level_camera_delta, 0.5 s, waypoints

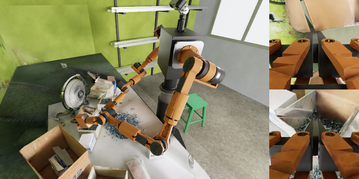R -290 771 694, -70 57 -43, -53 0 85, 0. L -414 676 610, -74 51 44, 43 86 -26, 0. Base. Camera 868, 0 56 83, 100 0 0

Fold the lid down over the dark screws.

R500501501502500498500 L545505500502499500500 B500500500
